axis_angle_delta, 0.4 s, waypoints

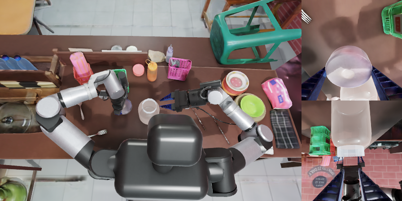R 326 -15 226, 0 87 -50, -100 0 1, 33. L 331 202 161, 1 0 -100, 97 -25 1, 89. Camera -18 41 1144, 37 0 -93, 2 -100 1

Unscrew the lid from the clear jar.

right position: 0.0 0.0 0.0; rotation: 0.41 -0.76 0.50 0.1; gripper: 3.3
left position: -0.1 1.9 -8.7; rotation: -0.05 0.03 1.00 10.6; gripper: 7.3
